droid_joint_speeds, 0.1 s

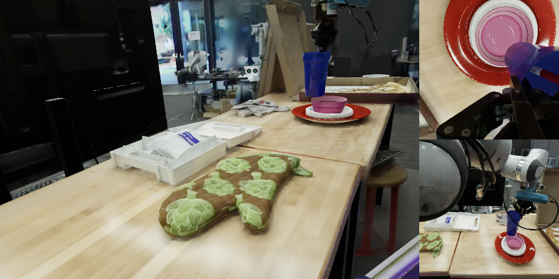R joints -46 12 22 -95 -3 105 -29, 558 -264 220, -2 5 -100, -9 99 5, 5. Camera -69 587 270, 82 -48 -32, -52 -85 -8

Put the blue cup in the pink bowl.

[-0.12, 0.00, -0.10, -0.11, 0.01, 0.10, -0.18, 1.00]
